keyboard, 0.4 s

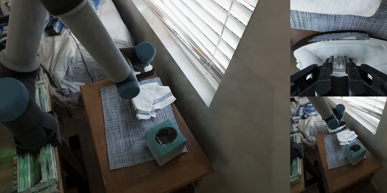R -59 710 722, -22 83 51, -92 0 -39, 23. Camera 788, 0 79 61, 100 0 0

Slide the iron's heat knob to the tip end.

> d12 f4 w5
